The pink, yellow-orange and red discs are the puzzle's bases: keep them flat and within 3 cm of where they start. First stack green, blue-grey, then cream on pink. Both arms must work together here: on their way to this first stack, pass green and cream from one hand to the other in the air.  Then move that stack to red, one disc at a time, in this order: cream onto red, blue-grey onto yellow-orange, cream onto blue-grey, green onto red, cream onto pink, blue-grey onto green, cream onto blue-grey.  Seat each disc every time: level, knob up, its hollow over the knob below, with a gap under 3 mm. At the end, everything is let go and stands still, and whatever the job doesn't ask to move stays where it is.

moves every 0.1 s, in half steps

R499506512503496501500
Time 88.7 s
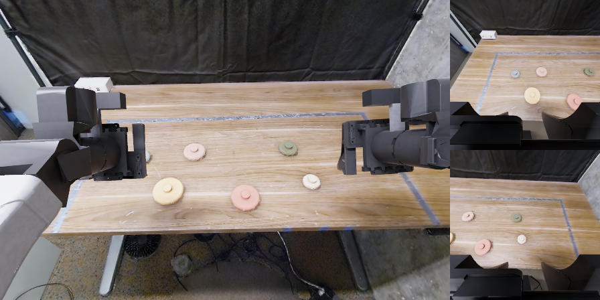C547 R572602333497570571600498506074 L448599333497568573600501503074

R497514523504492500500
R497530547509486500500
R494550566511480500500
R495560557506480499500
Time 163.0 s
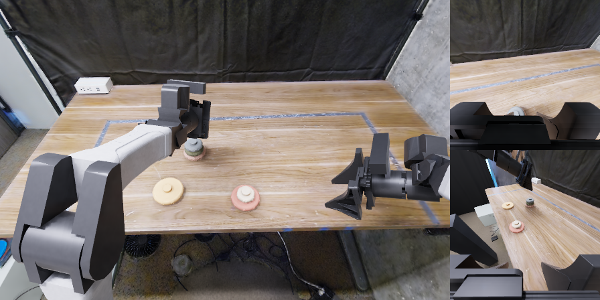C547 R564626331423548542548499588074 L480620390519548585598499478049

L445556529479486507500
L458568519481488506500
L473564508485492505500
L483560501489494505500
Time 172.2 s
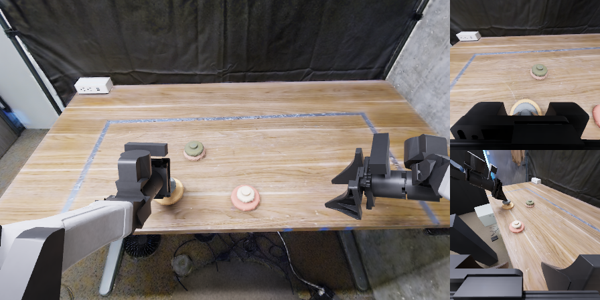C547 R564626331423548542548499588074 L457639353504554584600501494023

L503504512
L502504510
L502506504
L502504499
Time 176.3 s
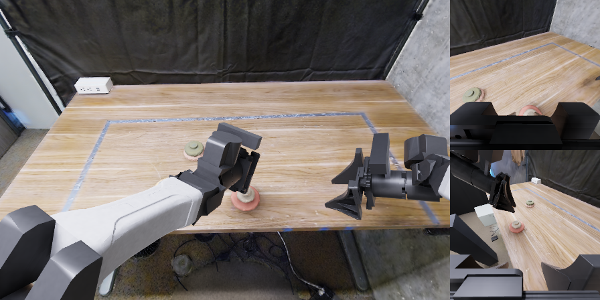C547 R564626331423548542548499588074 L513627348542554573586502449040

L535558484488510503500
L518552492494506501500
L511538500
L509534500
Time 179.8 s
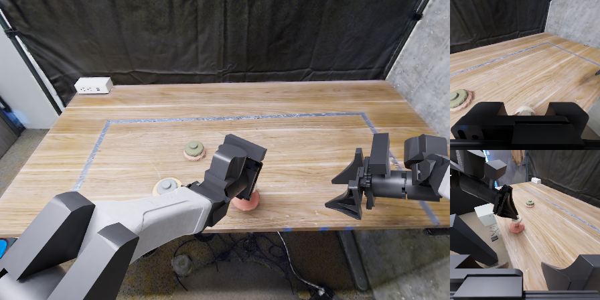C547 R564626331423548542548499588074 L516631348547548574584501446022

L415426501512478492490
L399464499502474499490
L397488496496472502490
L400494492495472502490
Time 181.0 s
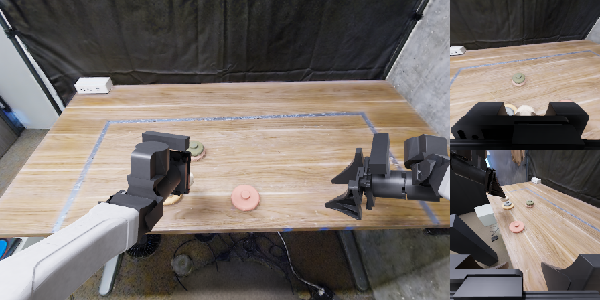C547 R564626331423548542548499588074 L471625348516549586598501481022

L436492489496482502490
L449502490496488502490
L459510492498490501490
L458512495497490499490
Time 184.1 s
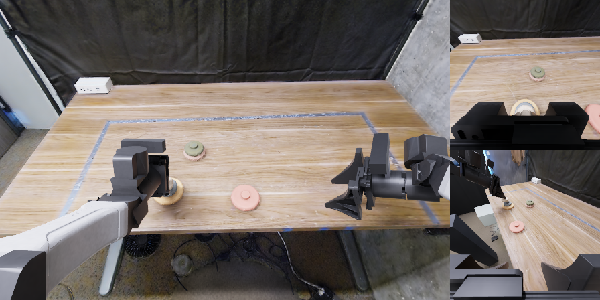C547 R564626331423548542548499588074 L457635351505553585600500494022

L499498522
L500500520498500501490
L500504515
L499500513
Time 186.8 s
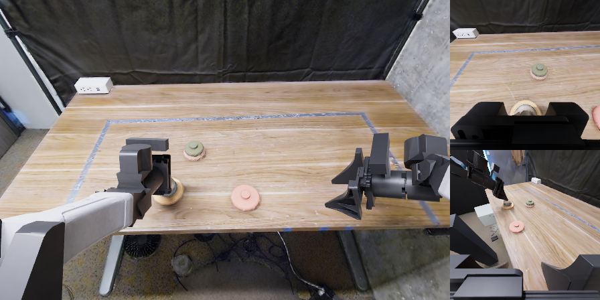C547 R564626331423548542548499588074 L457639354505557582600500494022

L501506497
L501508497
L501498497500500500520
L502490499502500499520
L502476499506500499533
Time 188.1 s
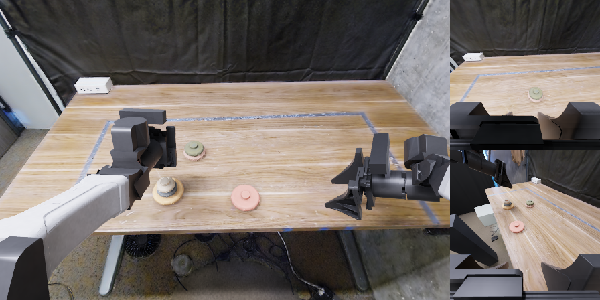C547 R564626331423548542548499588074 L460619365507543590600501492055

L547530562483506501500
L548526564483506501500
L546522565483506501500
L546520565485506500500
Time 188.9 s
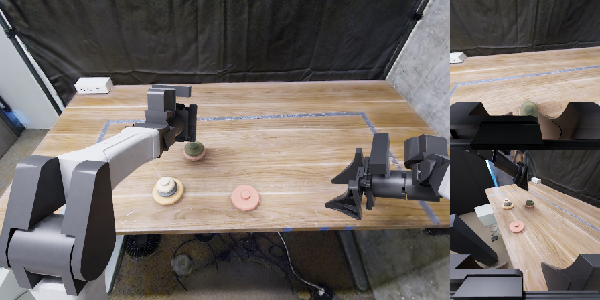C547 R564626331423548542548499588074 L471623389511551585599501486055

L535560535485504500500
L526570519487504501500
L517564508489502500500
L512560501492500501500
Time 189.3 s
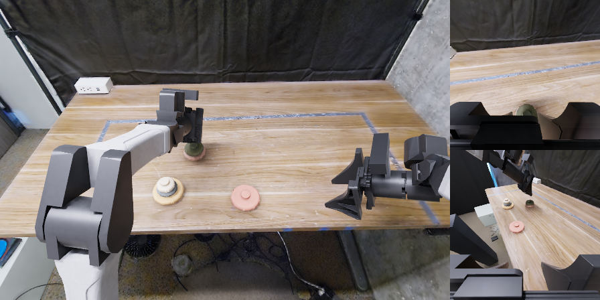C547 R564626331423548542548499588074 L473633393512557582599501485055

L512546501
L511536504
L511532504
L512532501
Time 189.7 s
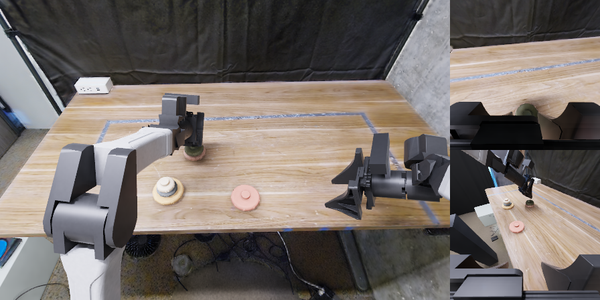C547 R564626331423548542548499588074 L473636394512557581599501485055

L511534500
L509536496
L509540496
L508542494
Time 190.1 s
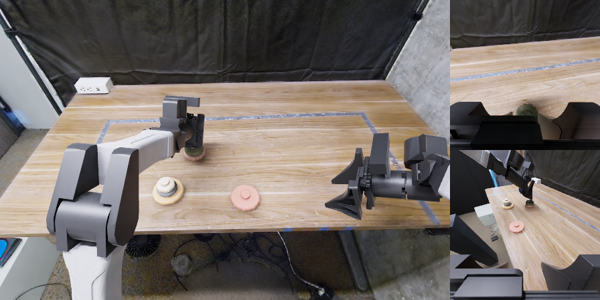C547 R564626331423548542548499588074 L473639394512556582599501485055

L508540494
L508534494
L507528492
L507522492
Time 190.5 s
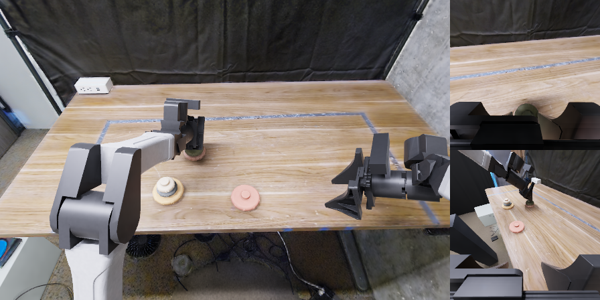C547 R564626331423548542548499588074 L473641394512557582599501485055

L507520492
L507520492
L507520492
L507518492
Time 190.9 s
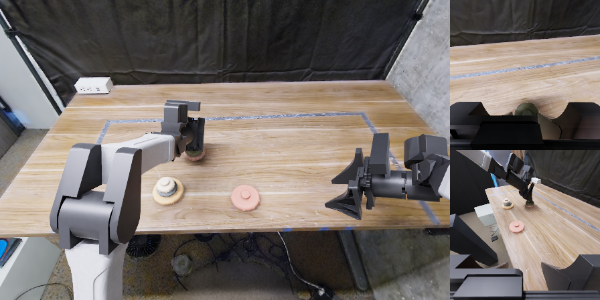C547 R564626331423548542548499588074 L474642394512557581599501485055

L507512497
L506506499
hold
hold
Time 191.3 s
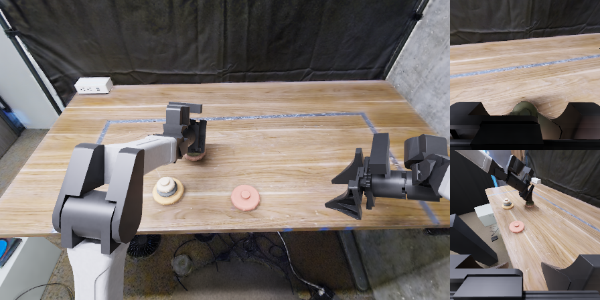C547 R564626331423548542548499588074 L475643394513557581599501484055

hold
hold
hold
L498498501499500498460
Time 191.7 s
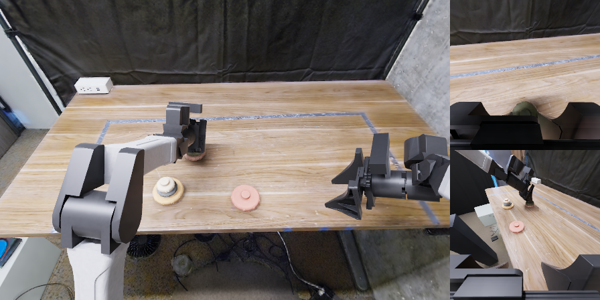C547 R564626331423548542548499588074 L475643394513557581599501484048

L499494503502500499460
L500488504502500499460
L499486507504500498478
L499468507505500498479
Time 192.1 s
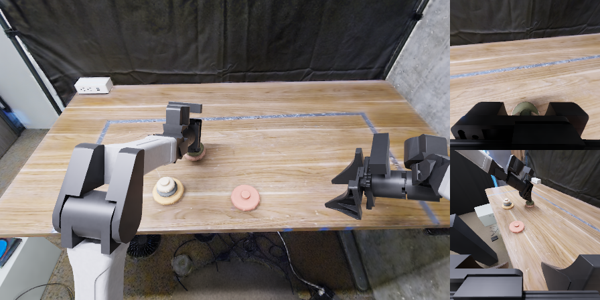C547 R564626331423548542548499588074 L474643394512557582599501485022

L500452509510500498479
L502414510518500496490
L500376511524500496490
L516372486524506494490
L534372463524512494490
L543394448520514495490
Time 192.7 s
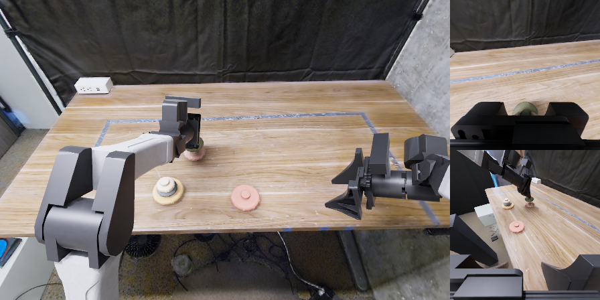C547 R564626331423548542548499588074 L476634390514552584599501483022

L557422442515518495490
L560444438511520495490
L557454431509520496490
L540452453510516498490
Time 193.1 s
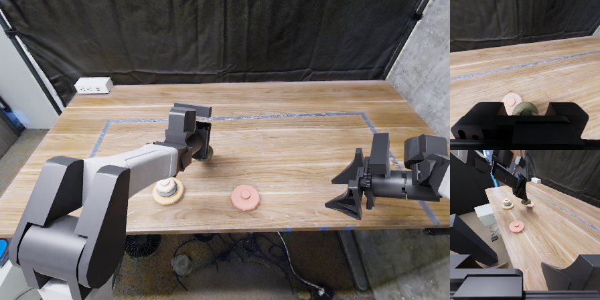C547 R564626331423548542548499588074 L484633378521554582597500475022

L541444455514516496490
L545440454514516496490
L551444438512518497490
L545444454512516497490
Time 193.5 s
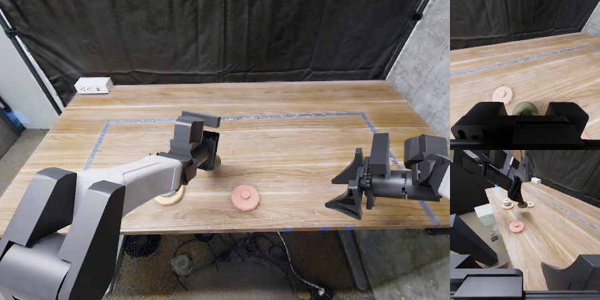C547 R564626331423548542548499588074 L491633368527554580595500468022

L545448454514518496490
L543452450512518497490
L548458435510518498490
L540454453510516498490
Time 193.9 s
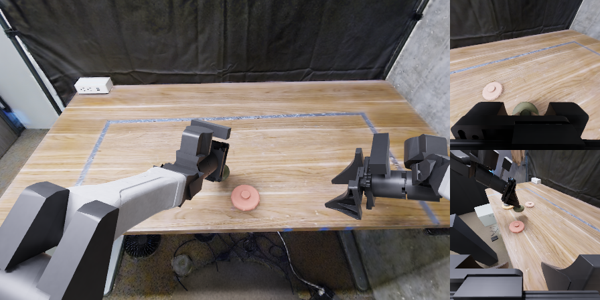C547 R564626331423548542548499588074 L497633359533555577592500461022

L544454452512516497490
L543458448512516497490
L544464437509516496490
L536462453509514496490
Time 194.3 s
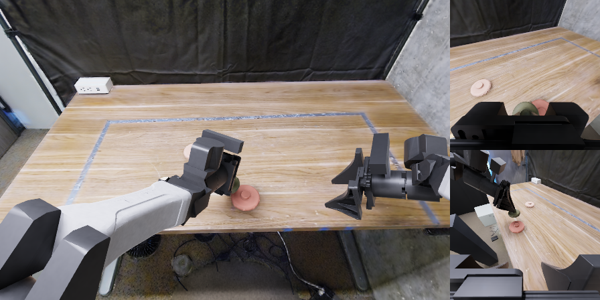C547 R564626331423548542548499588074 L504634348539556573588500453022

L535466467509512496490
L529472476511508495490
L526478475509506496490
L525478478509506496490
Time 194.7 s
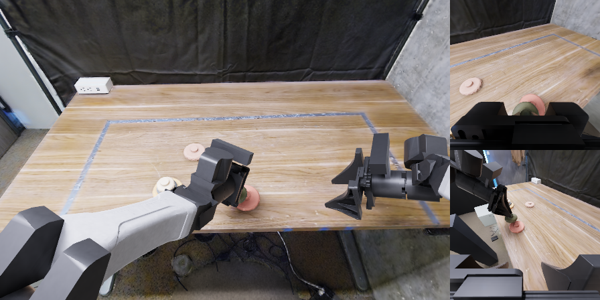C547 R564626331423548542548499588074 L508636342542557570586500448022

L524470485510506493490
L516462497512502492490
L511464506512500492490
L509466511512500492490
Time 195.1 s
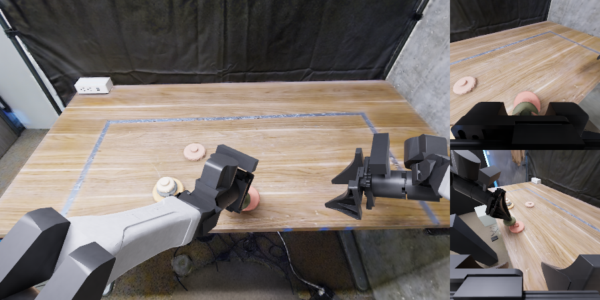C547 R564626331423548542548499588074 L510638340544557569584501446022

L509472511512500492490
L509480511510500493490
L509488509508500494490
L509488509508500494490
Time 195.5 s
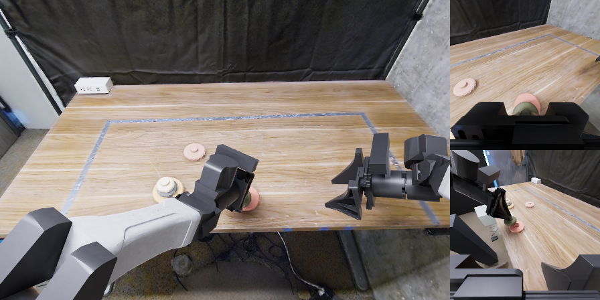C547 R564626331423548542548499588074 L511637341545555571584501446022

L508488507506500495490
L507486506505500496490
L508482507505500496490
L508482507505500496490
L508482507505500496490
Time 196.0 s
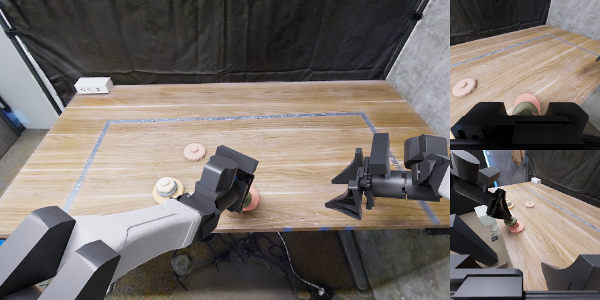C547 R564626331423548542548499588074 L511638341545554571584501446022

L506482508505500496490
L505484506
L504486505
L504488505
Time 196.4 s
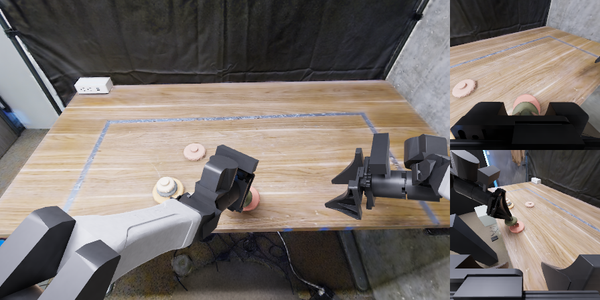C547 R564626331423548542548499588074 L511637341545554571584500446022

L503488503
L502488504
L502490504
L502490504
L502490504
L501492502
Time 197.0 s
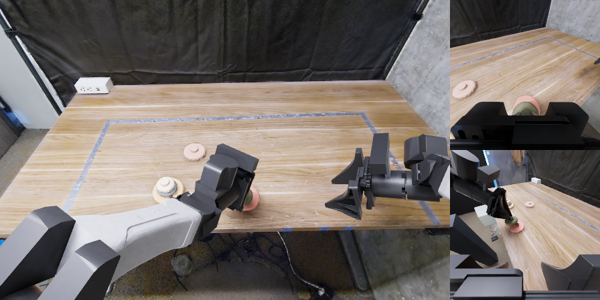C547 R564626331423548542548499588074 L512636342545553572584500446022

L500494500
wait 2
L506500508
L514504516
L513506514
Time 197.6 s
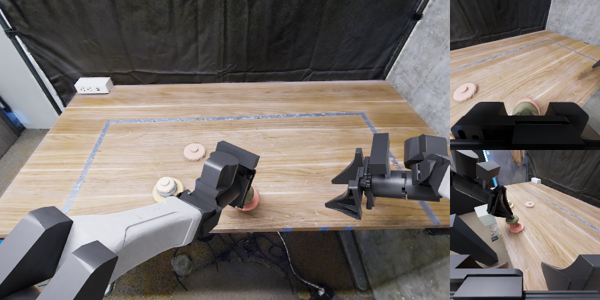C547 R564626331423548542548499588074 L513634343546550573584500446022

L513516514
L511532510494502505490
L511540510492500506490
L510538509492502506490
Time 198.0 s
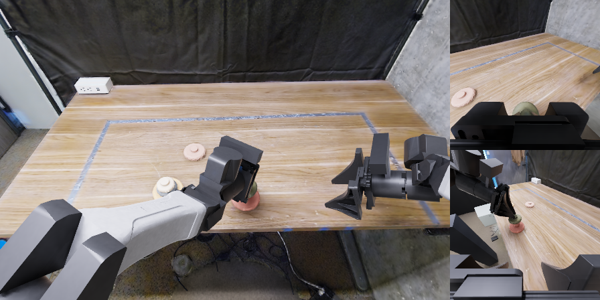C547 R564626331423548542548499588074 L515633346547550573584500446022

L506540504492502506490
L503544503492500506490
L502548499490500507490
L502544499492500506490
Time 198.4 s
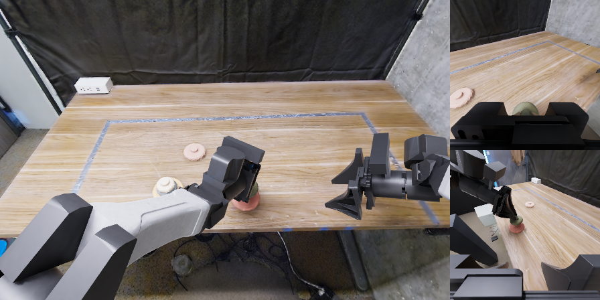C547 R564626331423548542548499588074 L516635347546551572584500446022

L501536497494500505490
L501528497494500505490
L499526498495500504490
L499528498495500504490
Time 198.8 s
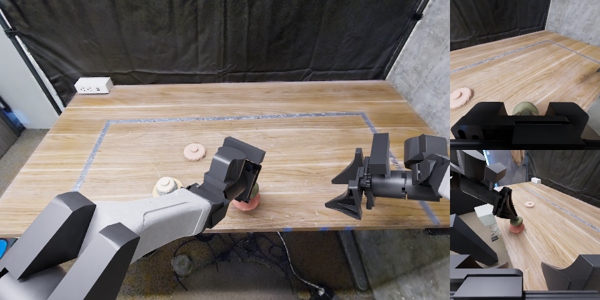C547 R564626331423548542548499588074 L516636347546551572584500446022

L497530499494500505490
L499528498494500505490
L499518498
L499506498
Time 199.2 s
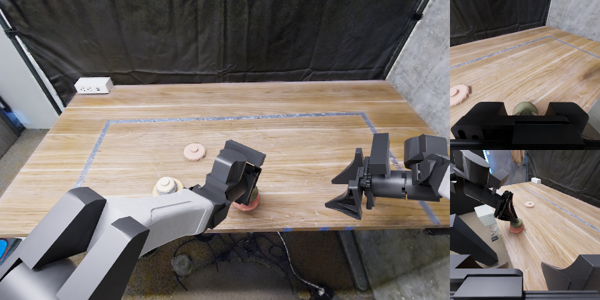C547 R564626331423548542548499588074 L516639347546554571584500446022

hold
hold
hold
L497504497
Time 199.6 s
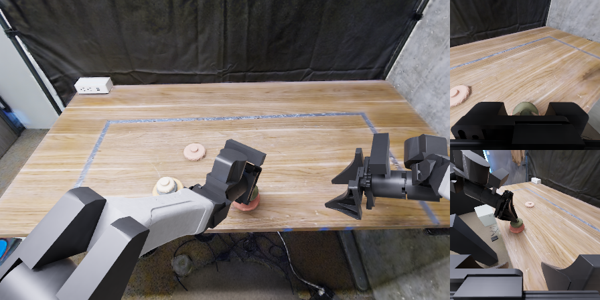C547 R564626331423548542548499588074 L516639347545554571584500446022

L497504497
hold
hold
hold
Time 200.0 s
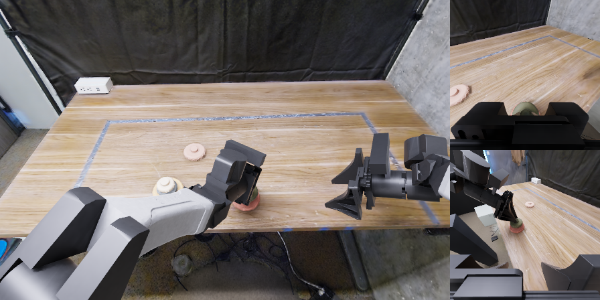C547 R564626331423548542548499588074 L516639347545554571584500446022

hold
L499508498
L499514498498500501490
L498522496496500502490
L498530496495500502490
L498528496
L498522496
